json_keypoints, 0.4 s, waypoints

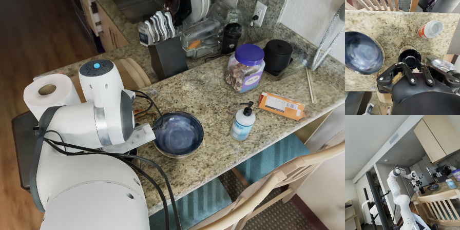R 498 143 114, 0 0 -100, -50 87 0, 39. Camera 127 -25 788, 61 2 -79, 3 -100 0
{"arm": {"points": [498.1, 143.7, 234.3, 512.3, 117.8, 114.3, 482.8, 169.0, 114.3]}}

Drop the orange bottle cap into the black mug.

{"arm": {"points": [498.3, 143.6, 234.3, 516.6, 110.6, 114.2, 478.5, 176.2, 114.4]}}
